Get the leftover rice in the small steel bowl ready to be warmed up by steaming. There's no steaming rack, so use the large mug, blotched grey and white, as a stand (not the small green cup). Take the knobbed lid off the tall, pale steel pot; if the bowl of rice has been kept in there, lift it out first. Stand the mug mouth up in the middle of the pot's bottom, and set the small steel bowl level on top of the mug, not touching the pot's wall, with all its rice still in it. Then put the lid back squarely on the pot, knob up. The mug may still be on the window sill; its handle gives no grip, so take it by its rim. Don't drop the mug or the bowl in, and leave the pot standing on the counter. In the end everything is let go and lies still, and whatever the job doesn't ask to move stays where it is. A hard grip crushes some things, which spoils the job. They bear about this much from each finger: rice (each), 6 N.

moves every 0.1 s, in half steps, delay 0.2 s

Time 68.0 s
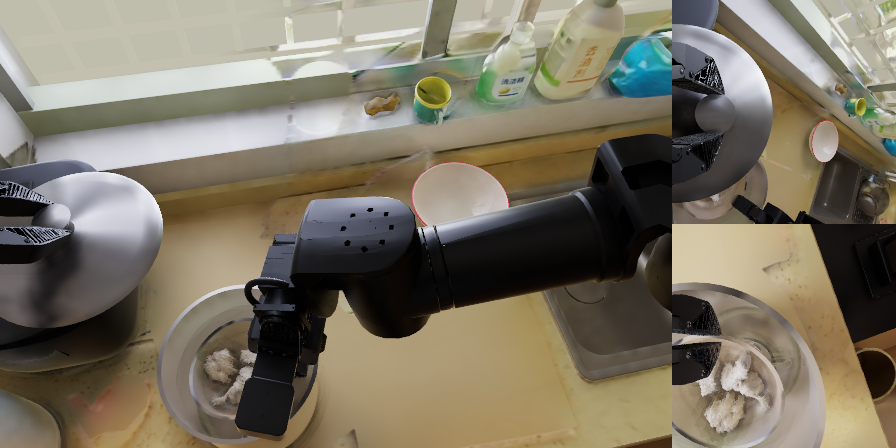C558 R485672294488599494402489515005e576585294 L428615319558570542559500419036e395607223

R505508497
R505508497
R505506497
R505506497
R505506497
R505506497
R503504496
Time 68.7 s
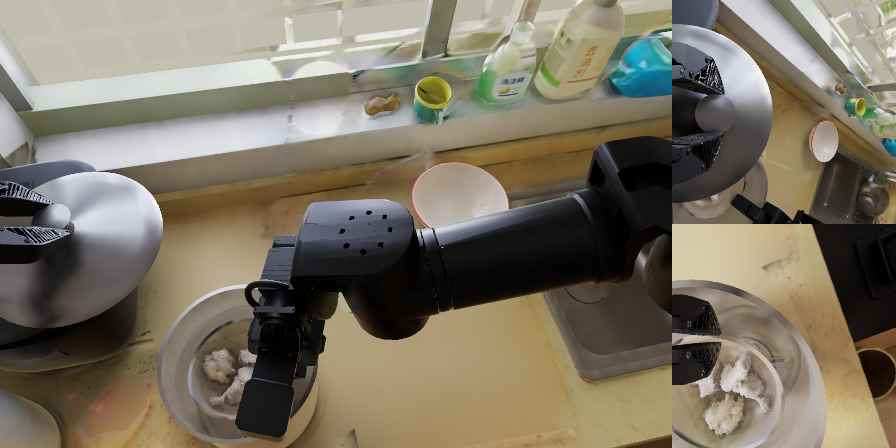C558 R484673294488599495402489515005e575585294 L428615319558570542559500419036e395607223

R502502498
hold
hold
R502502498498500491514
R502502498497500485511
R498498502497500483509
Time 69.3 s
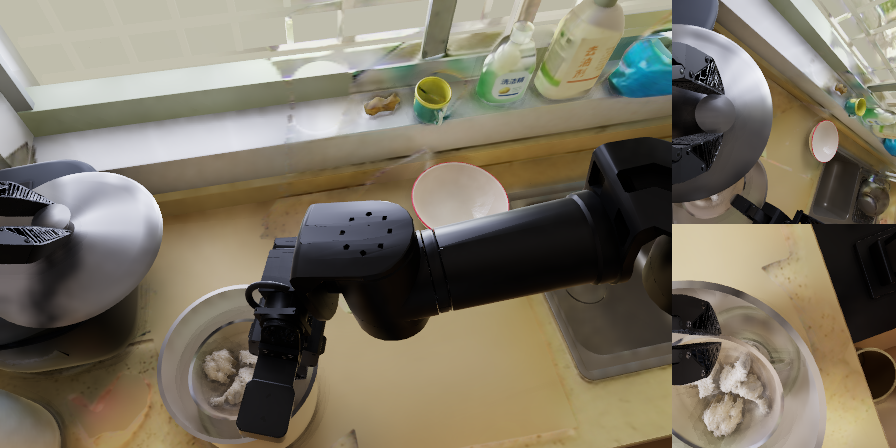C558 R485674294489599494402490515006e575585294 L428615319558570542559500419036e395607223

R497494504498502481500
R495444505500502490500
R492396507
R496370511
R500372510503504505500
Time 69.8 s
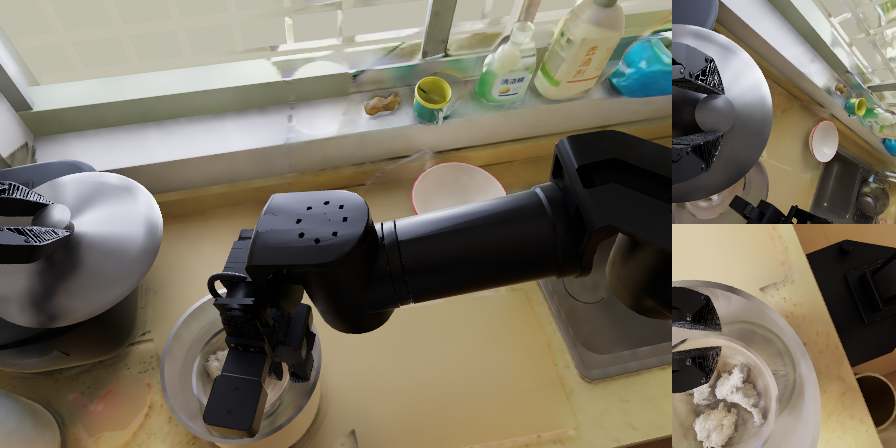C558 R487669293504599490401505515015e568583294 L428615319558570542559500419036e395607223

R535392518501518506500
R568412525500530508500
R590426527498536508500
R591428525498536508500
R592428528499538506500
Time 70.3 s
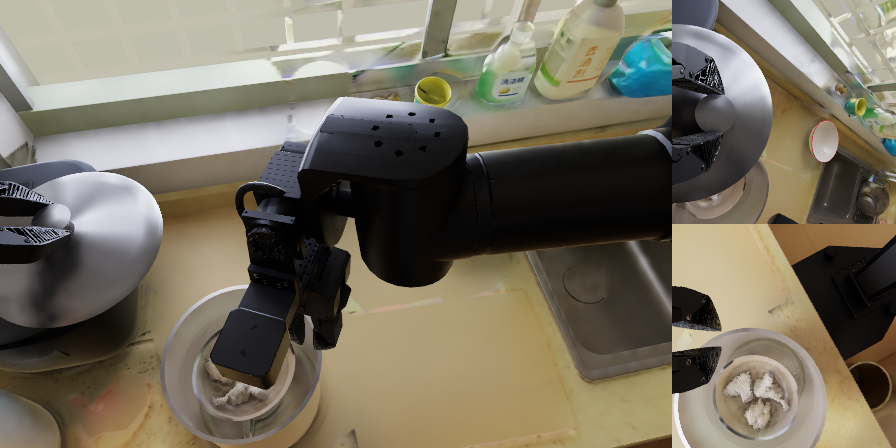C558 R498644296500599489405503531015e582571292 L428615319558570542559500419036e395607223

R593428526499538506500
R552454517501520506500
R511480508503504505500
R494494501e498488498
R494494501e498488498
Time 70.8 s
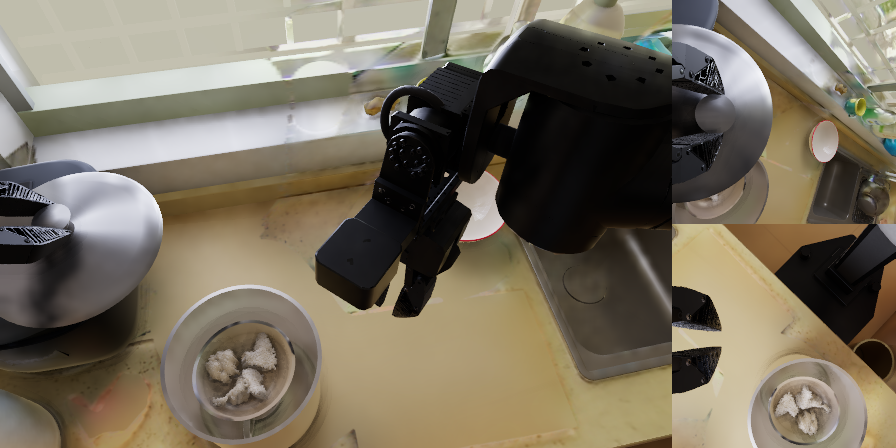C558 R517631301493599487417501555015e603566285 L428615319558570542559500419036e395607223

R497494504
R495494503
R496494501
R498496502
hold
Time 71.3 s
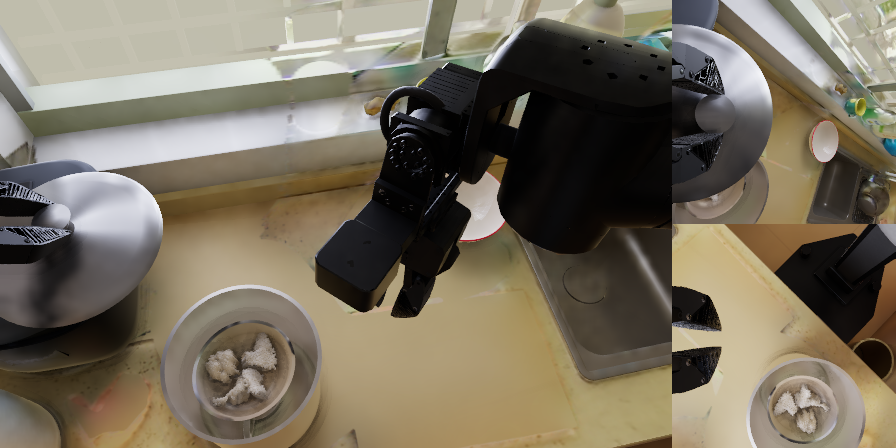C558 R517630301492599488416501555015e603565285 L428615319558570542559500419036e395607223

hold
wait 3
L515514497500502502490e504508501
L549550490497508504490e512532501
L597592475495516505490e525562499
L635620453495520505490e537586489
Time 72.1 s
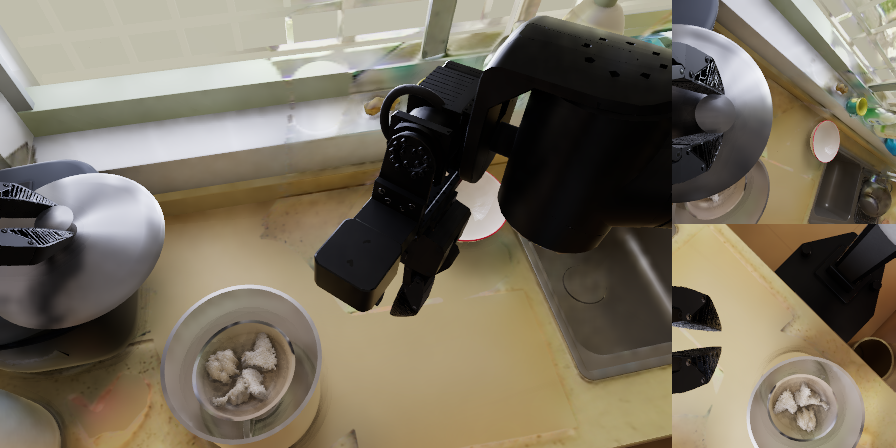C558 R517630301492599488416500555015e603565285 L429615319558570542559500419036e395608223

L653620432498522502490e546600477
L652602418499520496490e550598466
L635576414501516494490e550588457
L606550424504512493490e542570458
L566526450504508493490e527544469
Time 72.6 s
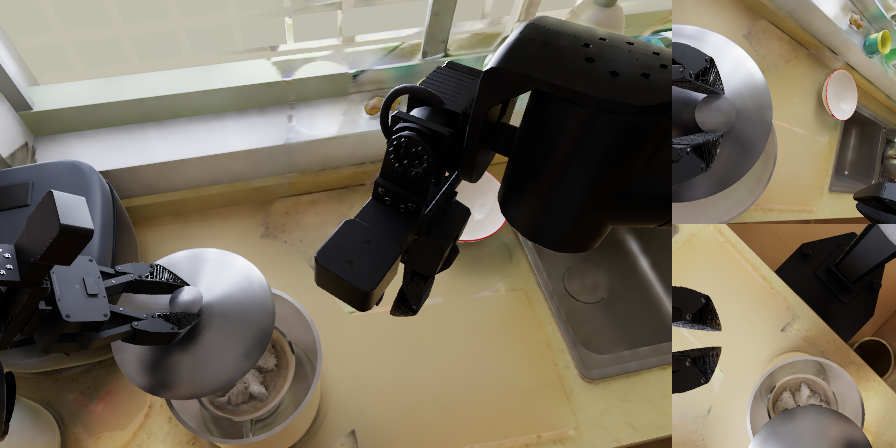C558 R517630301492599488416500555015e603565285 L463643305562572531545500411036e405629219

L525508479e511518486
L505500497
hold
hold
hold
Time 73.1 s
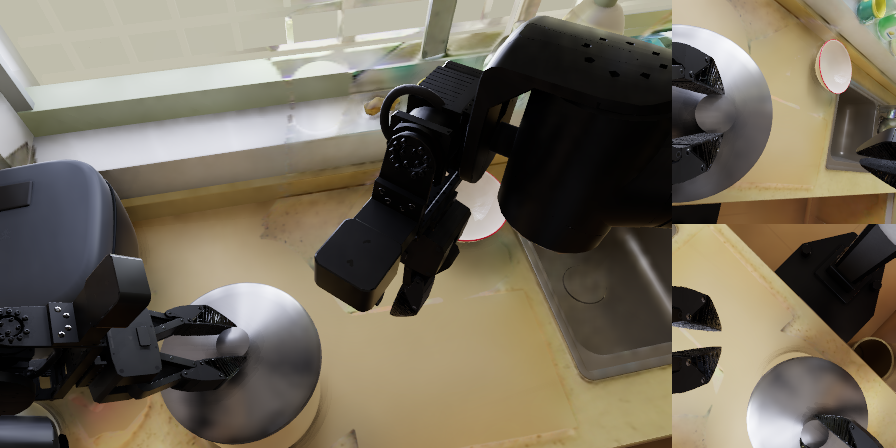C558 R517630301492599488416500555015e603565285 L474648296565570530541500409036e410638213

L502508500
L504516503
L502516500
L500516500
L500510500
L500504500
L500504500500498500522
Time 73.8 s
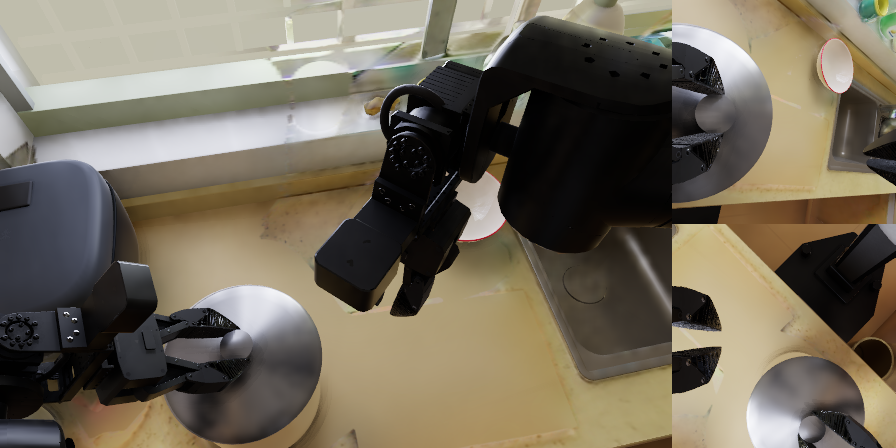C558 R517630301492599488416500555015e603565285 L474650296566569530541500409036e411639212

L500504500500498500523
L500502498498500500519
L500502498498500500508
hold
hold
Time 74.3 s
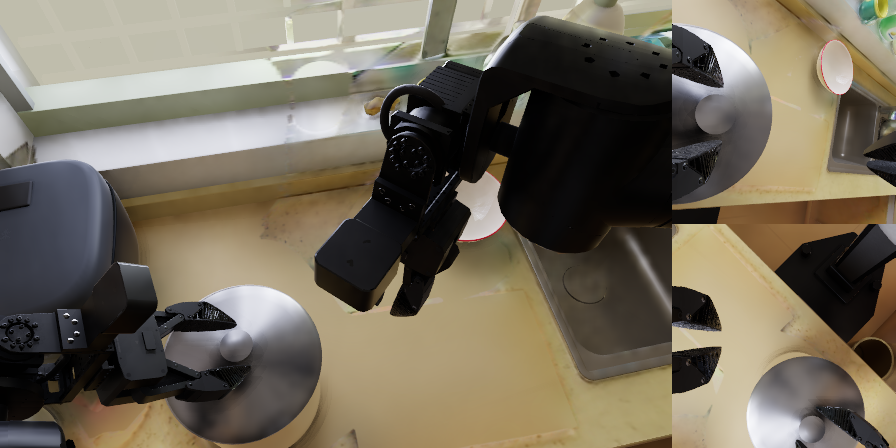C558 R517630301492599488416500555015e603565285 L474650297565569530542501409055e411639212

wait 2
L498458502
L498414502
L468400518
L441416526
L417432536
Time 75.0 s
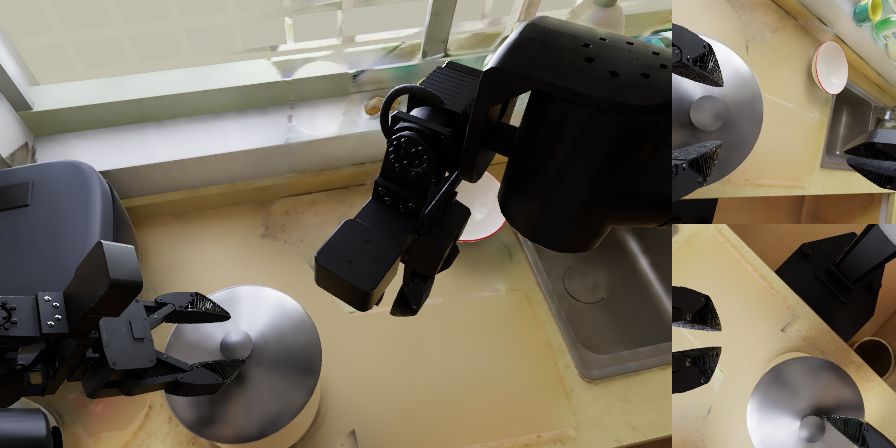C558 R517630301492599488416500555015e603565285 L473641296566569529541498409055e408634217

L413438537e453432500
L444462525e466452497
L470482514504496503500
hold
hold
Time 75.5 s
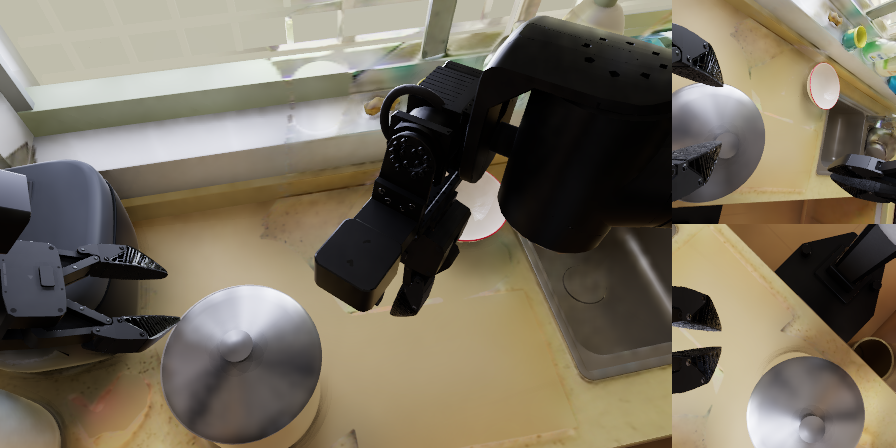C558 R517630301492599488416500555015e603565285 L458627303565570530542500409055e400622220

hold
hold
hold
hold
hold
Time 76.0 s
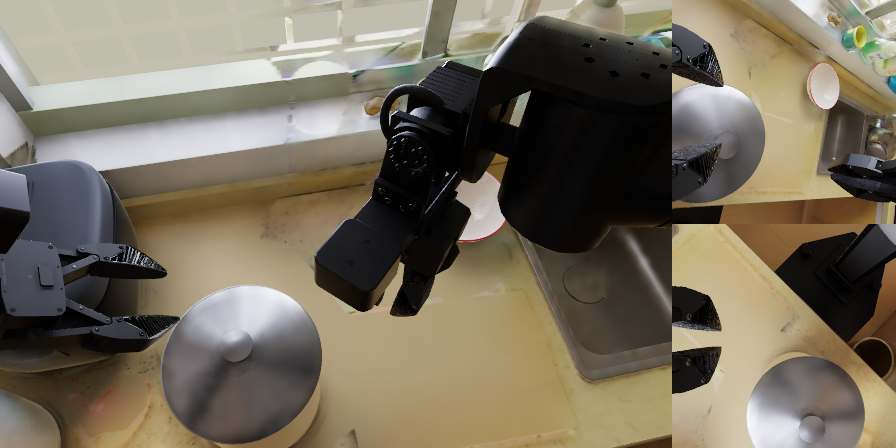C558 R517630301492599488416500555015e603565285 L458627303565570530541500409055e400622220

hold
hold
hold
hold
hold
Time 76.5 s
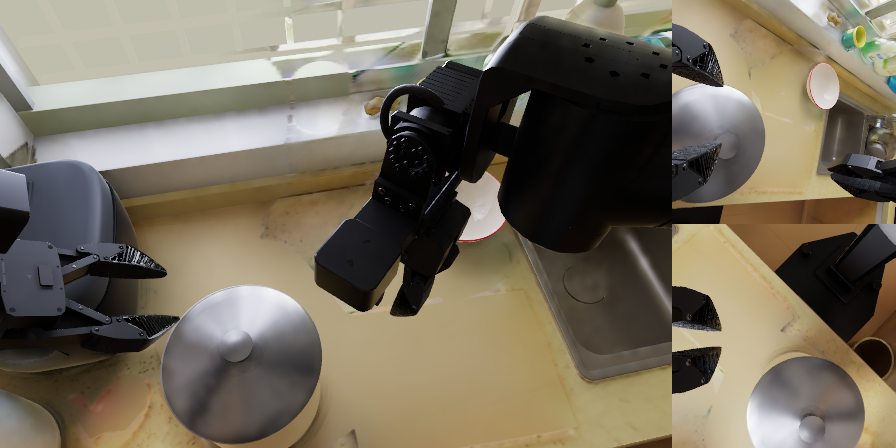C558 R517630301492599488416500555015e603565285 L458627303565570530541500409055e400622220

hold
hold
hold
hold
hold
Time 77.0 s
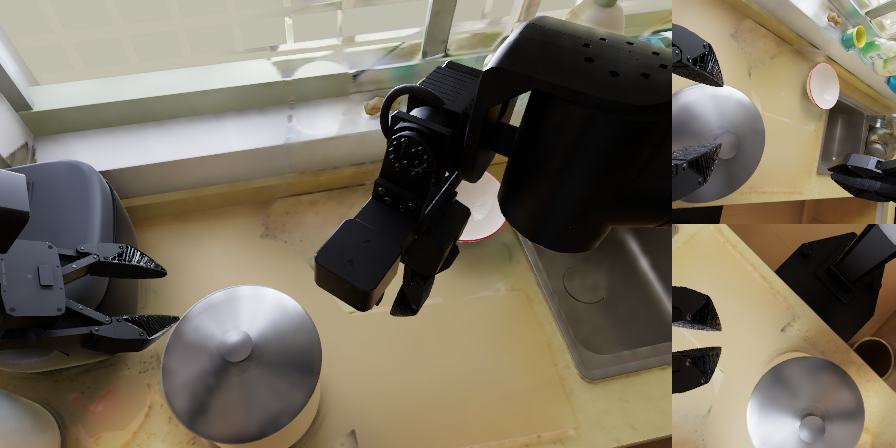C558 R517630301492599488416500555015e603565285 L458627303565570530541500409055e400622220

done
